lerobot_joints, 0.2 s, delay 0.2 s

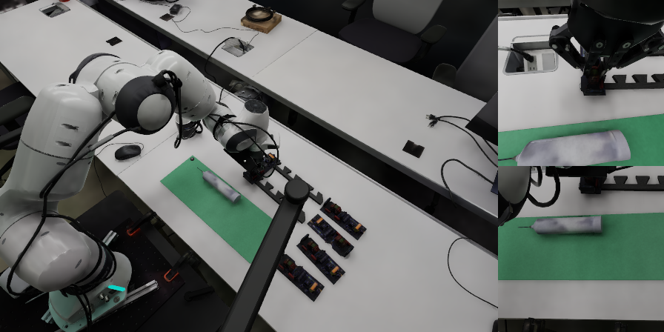R joints 8 47 -10 -107 14 153 -7, 619 -19 48, 0 0 -100, -7 -100 0, 23. Camera 145 -435 977, 41 39 -82, 69 -73 0
{"j1.pos": 8.3, "j2.pos": 47.4, "j3.pos": -9.5, "j4.pos": -106.9, "j5.pos": 14.3, "j6.pos": 153.1, "j7.pos": -6.8, "grip.pos": 26}

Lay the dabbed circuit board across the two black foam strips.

{"j1.pos": 8.0, "j2.pos": 47.5, "j3.pos": -9.4, "j4.pos": -106.7, "j5.pos": 14.4, "j6.pos": 152.5, "j7.pos": -6.4, "grip.pos": 63}
